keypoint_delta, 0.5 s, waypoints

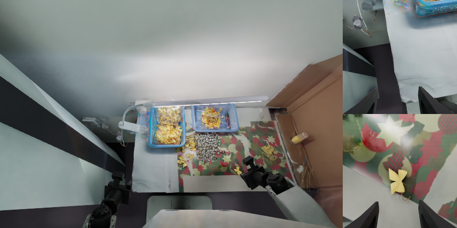R 380 916 118, -19 93 33, 87 1 49, 48. L -214 827 71, 11 77 63, 99 0 -17, 49. Base. Head 0 63. Camera 979, 0 89 45, 100 0 0

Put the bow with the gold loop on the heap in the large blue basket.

R486525523506501502497499499 L500500500504501499495501501 B500500500
